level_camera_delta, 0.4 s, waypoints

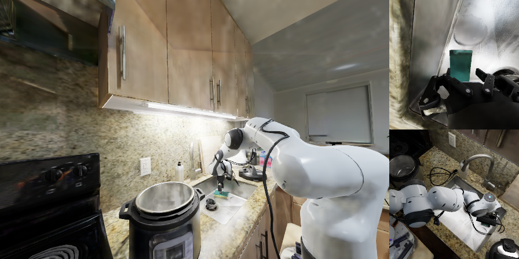R 227 528 1035, 8 98 17, -41 19 -89, 75. Camera 582, 0 -2 100, 100 3 0

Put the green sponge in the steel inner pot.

R500523508500500500499
